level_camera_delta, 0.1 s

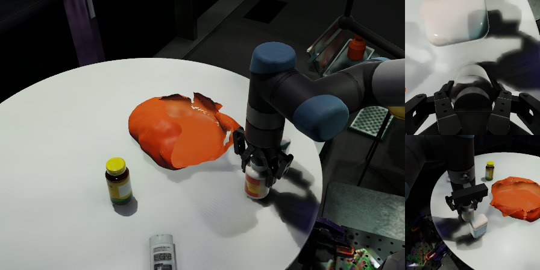R 121 678 647, 0 100 0, 74 1 -67, 53. Camera 736, 0 66 75, 100 0 0

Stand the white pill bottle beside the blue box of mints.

R500504500500500500460
